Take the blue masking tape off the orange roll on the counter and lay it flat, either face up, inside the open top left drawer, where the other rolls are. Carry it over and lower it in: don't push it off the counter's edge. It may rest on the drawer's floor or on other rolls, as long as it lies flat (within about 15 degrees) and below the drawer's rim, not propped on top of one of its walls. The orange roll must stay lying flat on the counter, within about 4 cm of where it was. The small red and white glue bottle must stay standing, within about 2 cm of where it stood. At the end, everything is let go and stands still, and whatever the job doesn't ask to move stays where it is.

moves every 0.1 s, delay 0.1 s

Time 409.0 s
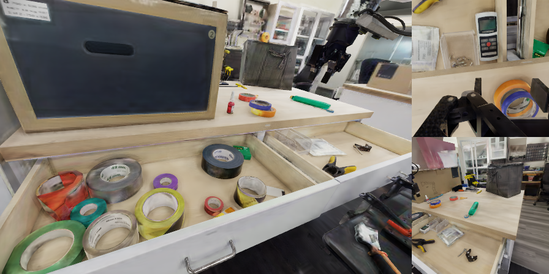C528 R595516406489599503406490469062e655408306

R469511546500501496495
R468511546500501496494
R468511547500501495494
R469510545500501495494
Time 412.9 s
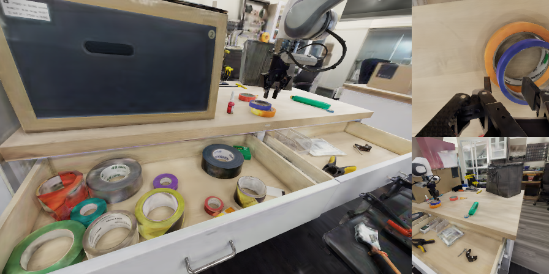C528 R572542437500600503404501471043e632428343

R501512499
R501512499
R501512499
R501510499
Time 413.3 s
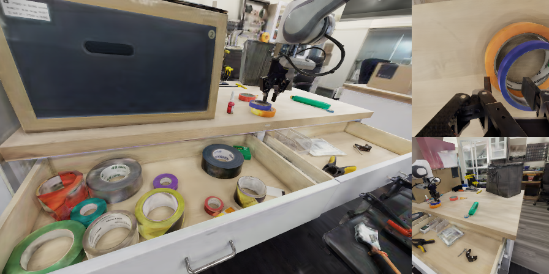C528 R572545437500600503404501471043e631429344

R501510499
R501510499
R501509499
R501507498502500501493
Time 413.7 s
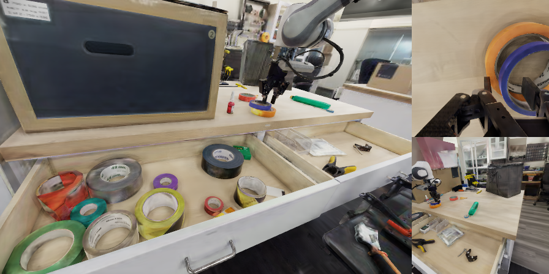C528 R572548437500600503404501471043e630430345

R501504498502500501493
R501503498502500501494
R501502498
R501502498
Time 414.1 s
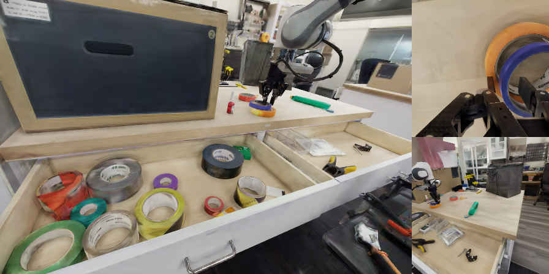C528 R572549437500600503404501471036e630430345

R502501498
R502500498
R502498498
R502496498
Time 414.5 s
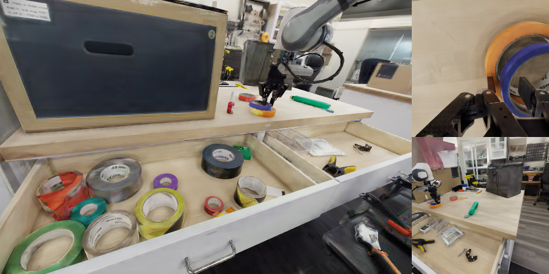C528 R572550437499600505404500471036e630430345

R501496498
R501496498500500500492
R501498499500500500492
R500500499499500500494
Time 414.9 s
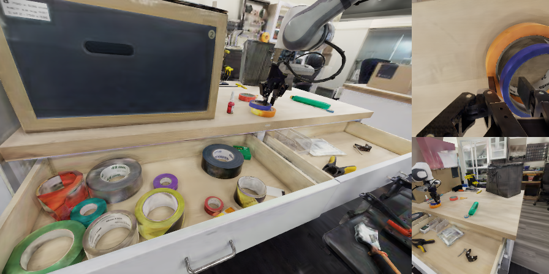C528 R573549437499600505404500471031e631429344

hold
hold
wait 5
R499501501500500500472
R499501501500500500472
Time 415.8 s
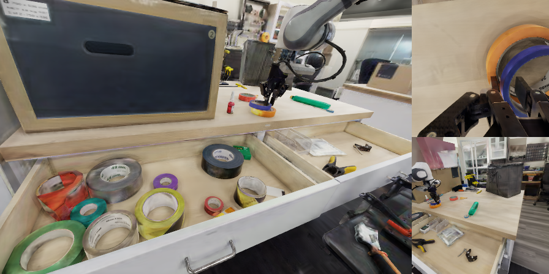C528 R573549436499600505404500471026e631429344

R499501501500500500475
R499501501500500500486
R499501501500500500490
R499501501500500500490
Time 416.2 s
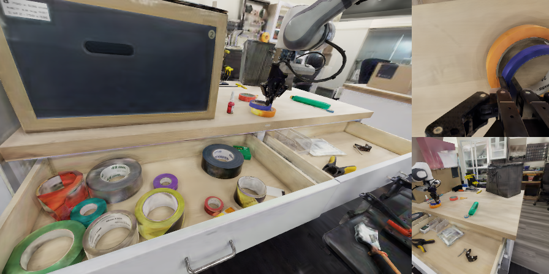C528 R573549437499600505404500471010e631429344

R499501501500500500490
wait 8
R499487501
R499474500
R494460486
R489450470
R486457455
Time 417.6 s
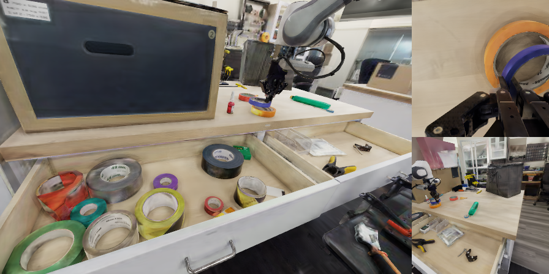C528 R571545437499600504404500471007e631428343

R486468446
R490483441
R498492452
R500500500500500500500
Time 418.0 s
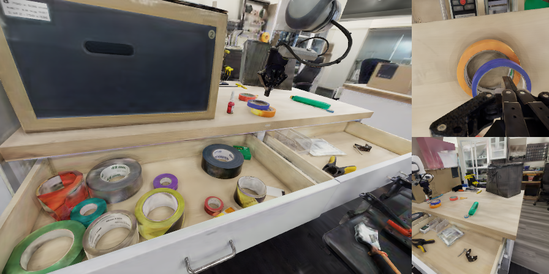C528 R564537425499600503404500471000e632423337

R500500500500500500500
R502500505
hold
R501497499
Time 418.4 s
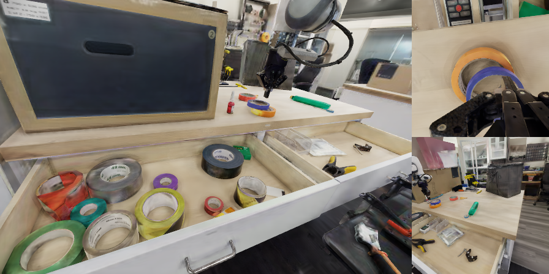C528 R563538423499600503404500471000e631423336

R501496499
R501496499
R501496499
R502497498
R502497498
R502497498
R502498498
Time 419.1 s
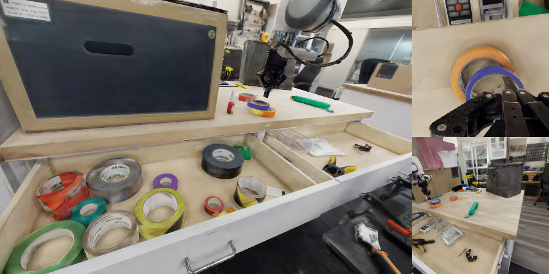C528 R562537424499600503404500471000e631423336

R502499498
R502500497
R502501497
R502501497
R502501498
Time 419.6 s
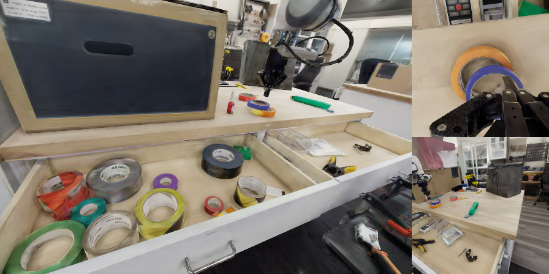C528 R563536423499600503404500471000e631423335

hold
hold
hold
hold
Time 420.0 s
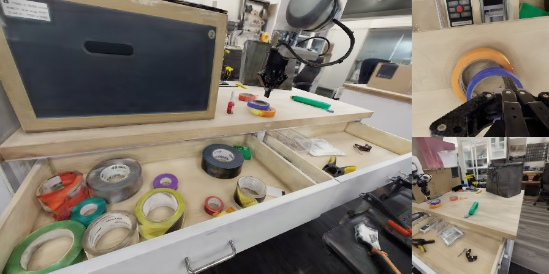C528 R563537423499600503404500471000e632423335

hold
R505499509500500500515
R509498517501500500515
R513498525501500500528
R514497529501500500518
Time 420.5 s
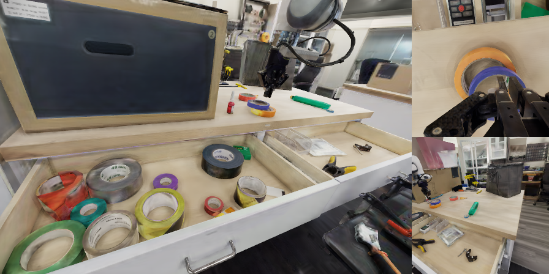C528 R564536424499600503404500470014e632422335

R511497528501500500516
R507499525501500500508
R503501520
R501503518500500500511
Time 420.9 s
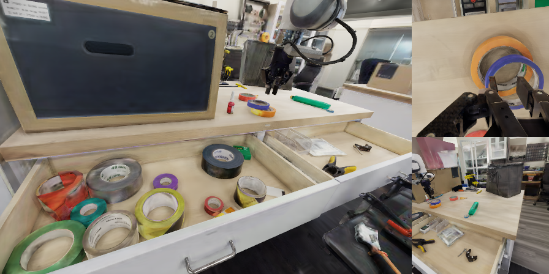C528 R569535430499600505404500470031e634423336

R500504518500500500511
R500504518499500500508
R501504519
R501503519
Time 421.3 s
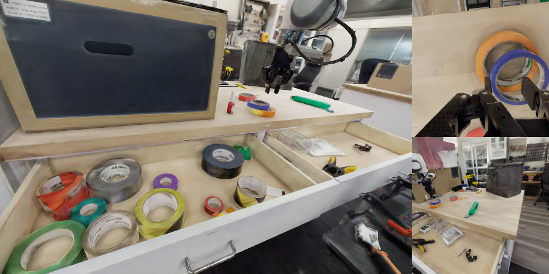C528 R571534432499600505405500470042e634423337

R499504517
R497504514
R495504511
R495504510
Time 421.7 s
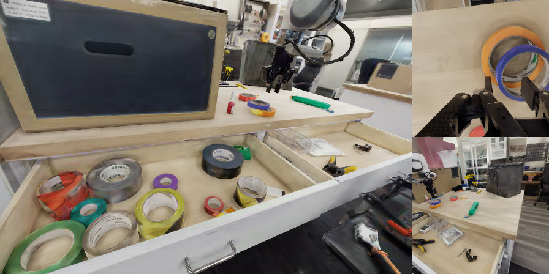C528 R572534434499600505405500470041e634424339

R495504509
R496504508
R497504506
R498502503
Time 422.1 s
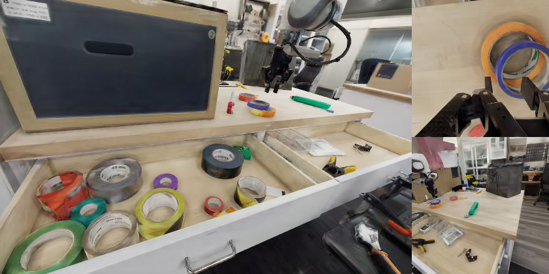C528 R571535436499600505405500470041e633425340

hold
hold
R500498498
R500498498
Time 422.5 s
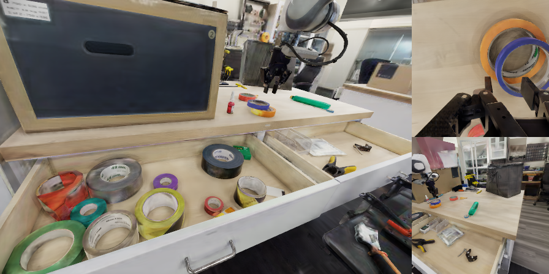C528 R571535437499600504405500470041e632426341

R501499498
R501499498
R501499498
R501499498
R501499498
R501499498
R501499498
R501499498
R501499498
R501499498
R501500498
R501501498
R500501498
hold
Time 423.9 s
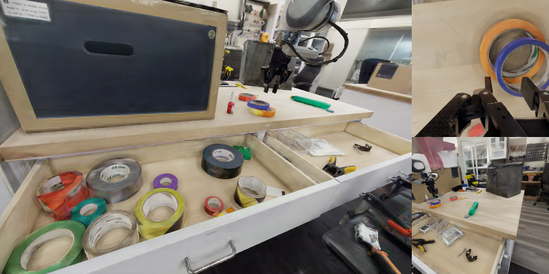C528 R571535437499600504405500470041e632426341

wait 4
R499511502
R499520502501501500500
R498520503
R497525505
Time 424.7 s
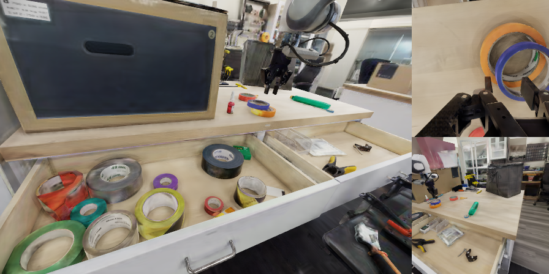C528 R571537436499600503405500470041e632426341

R497525506
R497525507
R497520507
R496517508
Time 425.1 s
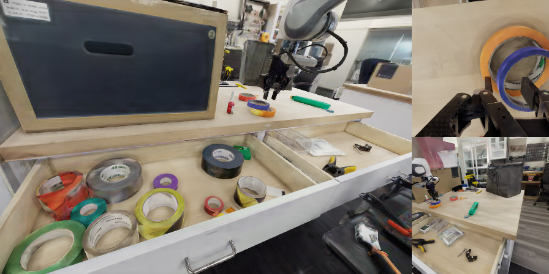C528 R571543435499600503405500470041e632427342

R496515508
R496514508
R496515508
R497516508
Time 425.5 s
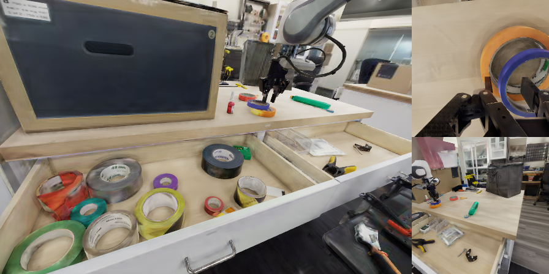C528 R571546435499600503405500470041e631428343

R497516508
R497513507502501501494
R496510507502501501495
R497507506
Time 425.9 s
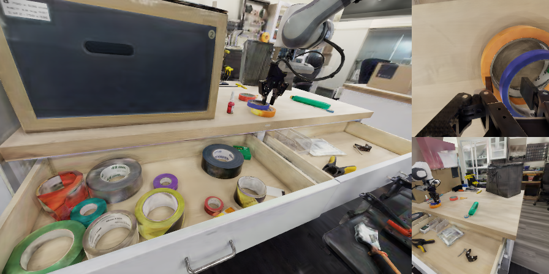C528 R571548436499600504405500470038e630429344

R497506506
R497506506
R497506506
R497505505
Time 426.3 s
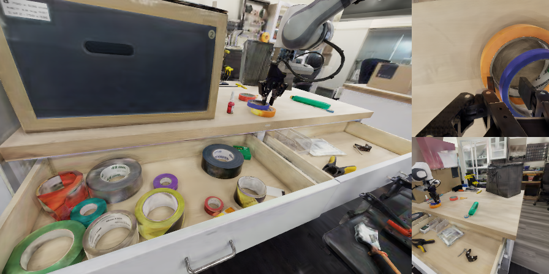C528 R571549436498600504405500470036e630430344

R498504504
R498502503
R498500503
R498499502500501499492
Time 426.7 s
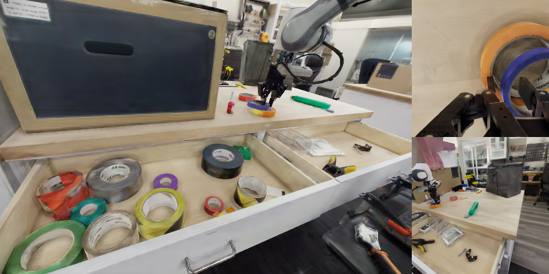C528 R571550437498600505405499470036e630430345

R498498502500501499492
R499499502500500499494
hold
hold
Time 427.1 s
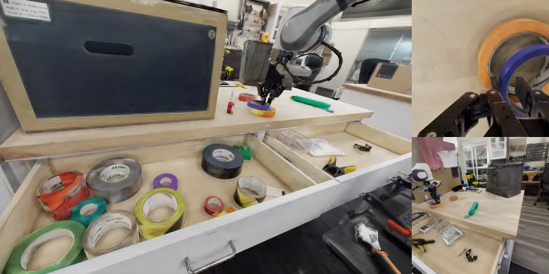C528 R570550437498600506404499471028e629430345

R502500499
R502500499
R502499499
hold
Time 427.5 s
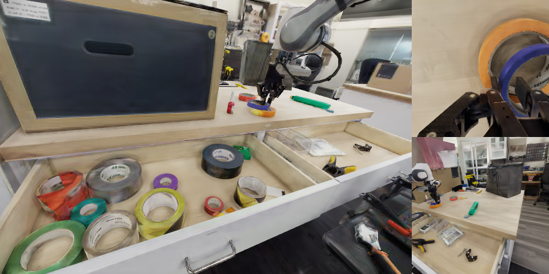C528 R570550437498600505404500471028e629431345

hold
R501500500500500500472
R501500499500500500472
R501500499500500500475
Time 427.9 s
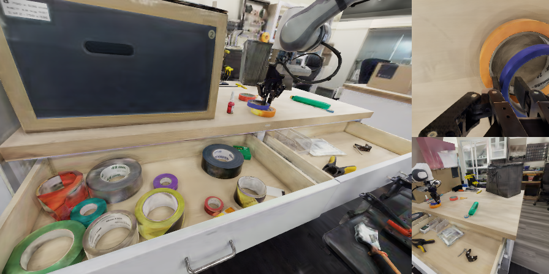C528 R570550437499600505404500471020e629431345

R501500499500500500486
R500500499500500500489
R500500499500500500490
R500500499500500500490
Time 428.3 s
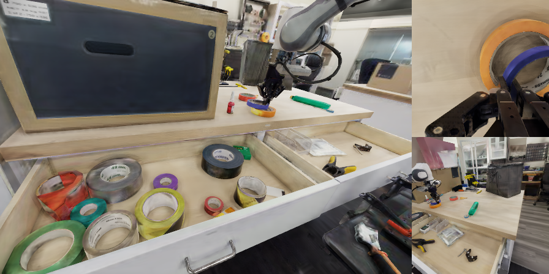C528 R570550437499600505404500471010e629430345

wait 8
R500486499
R500473499
R495459484
R490449470
R486459457
R486474448
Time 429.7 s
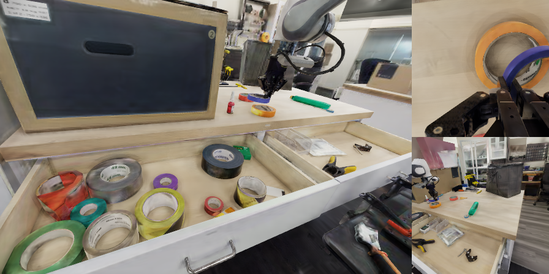C528 R568541434499600505404500471010e631427341

R489489445
R495497458
R494499461
R491498462
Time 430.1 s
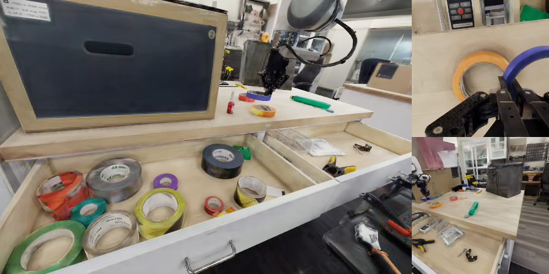C528 R563537420500600504404501471010e632422334

R487498458
R489497465502500502490
R486497465502500502490
R484497465502500502490
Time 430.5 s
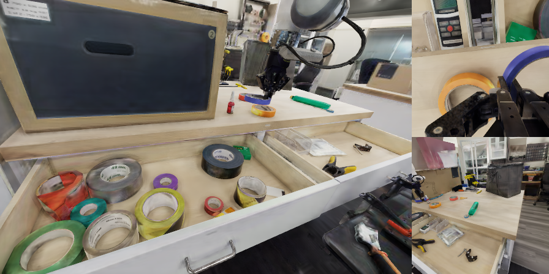C528 R559538409500600503404501471010e632419329

R480498462502500502490
R484498470502500502490
R481499470502500502490
R479499470502500502490
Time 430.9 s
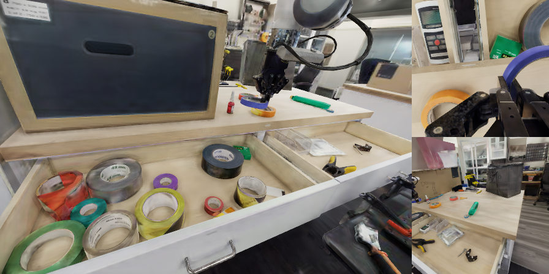C528 R553538399500600503404501471010e632418326

R474500467502500502490
R479500473502500502490
R476500473
R474501474
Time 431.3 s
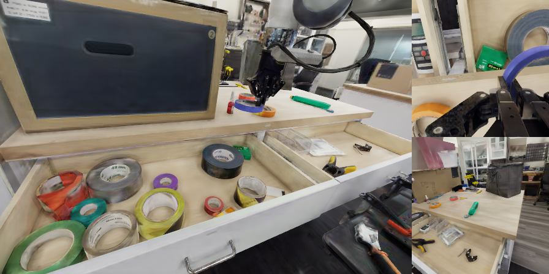C528 R546539390500600504404502471010e630418323

R469502471
R474502478
R471504478
R468506478
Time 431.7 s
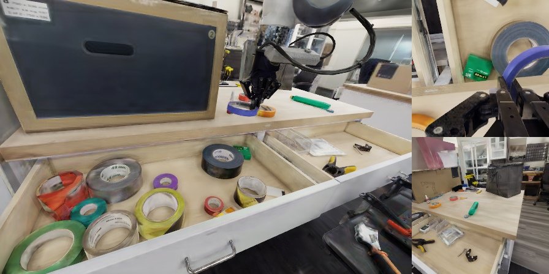C528 R540539381500600504404502471010e628418321

R462507475
R467506482
R464506481
R463507481
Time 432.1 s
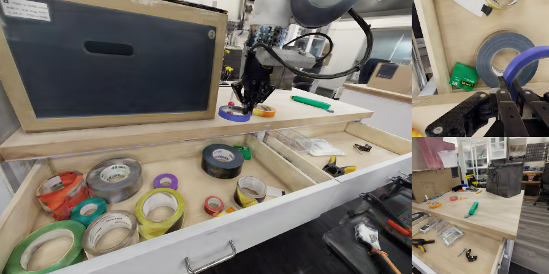C528 R532541372500600505404502471010e625419320

R459508477
R465507482
R465513481
R466518482
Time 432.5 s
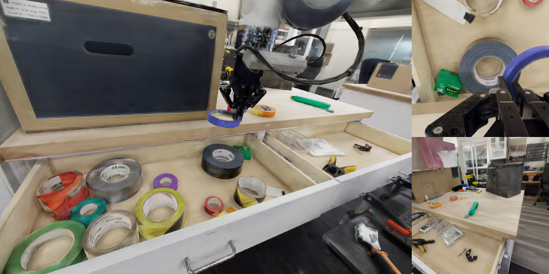C528 R524543365500600505404501471010e620421320

R463523480
R469520485
R471527488
R474533491
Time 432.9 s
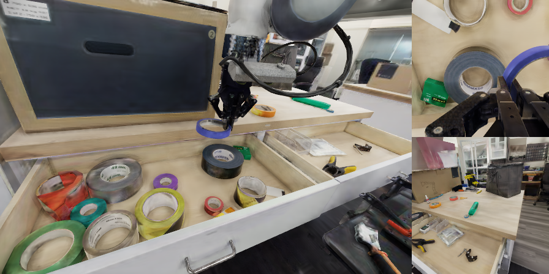C528 R517548358501600505404502471010e615425320

R474541492
R478533495
R481537498
R484539502
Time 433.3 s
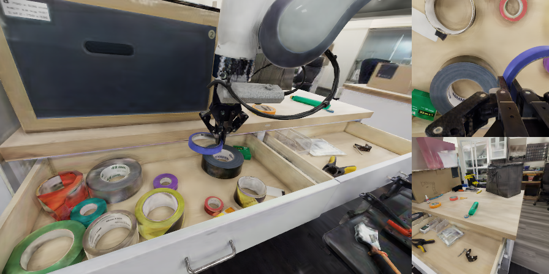C528 R513558354501600505404502471010e609430322

R486545504
R488536505
R489536505
R489533505
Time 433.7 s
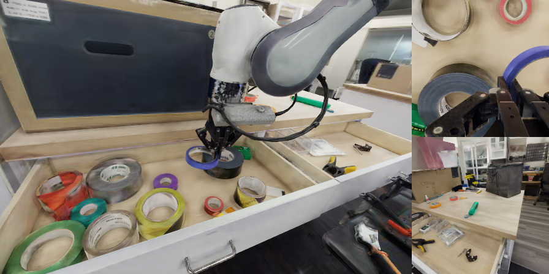C528 R512570354501600505404502471010e604436324

R489531505
R489529505
R490525505
R490520505
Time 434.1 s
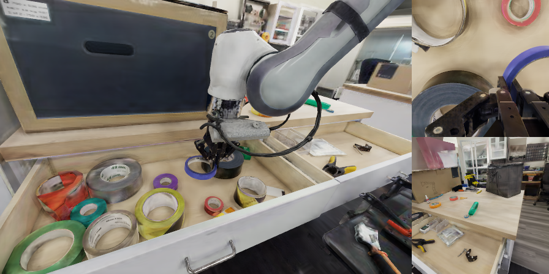C528 R512578354501600504404502471010e601440325

R490516505
R490513505
R491512505
R491512504
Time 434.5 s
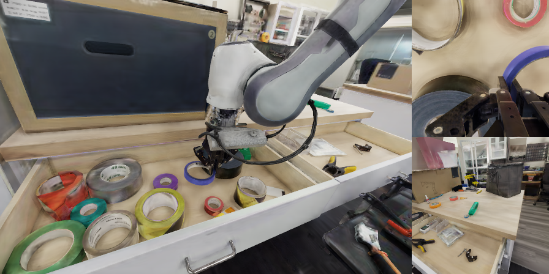C528 R511583354501600504404502471010e598444326

R491512504
R491511504
R491508504
R492505505
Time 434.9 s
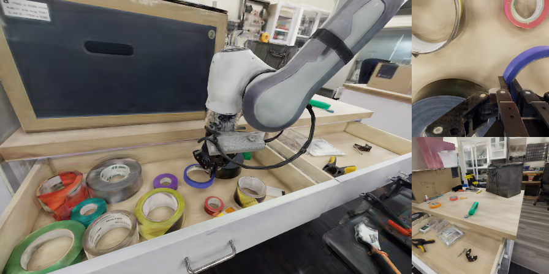C528 R511586354501600504404502471010e597445326

R492502505
R492501505
R492501504
R493502504
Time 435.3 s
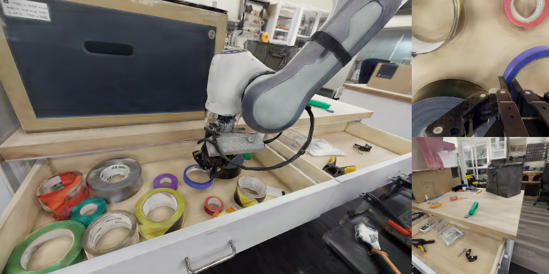C528 R511586354500600504404502471010e597446326

R494502503
R496502502
R498501501
hold
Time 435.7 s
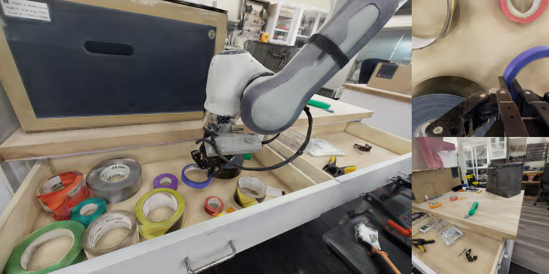C528 R509587355499600505404501471010e596447326

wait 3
R500503500
R500506500
R500507500
R500509500
